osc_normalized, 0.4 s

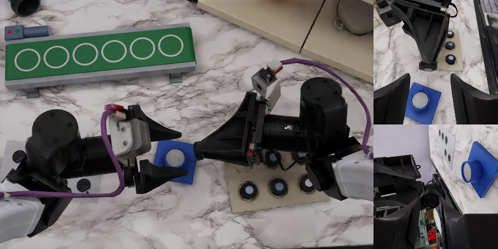R 266 -18 109, 16 96 -24, -2 -24 -97, 28. L 247 29 131, 20 -97 -11, -98 -20 3, 55. Camera 23 18 853, 35 0 -94, 3 -100 1

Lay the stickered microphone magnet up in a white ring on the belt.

[-0.013, -0.047, 0.010, 0.201, 0.055, -0.024, 0.59, 0.012, -0.057, -0.004, -0.063, -0.030, -0.021, -0.31]
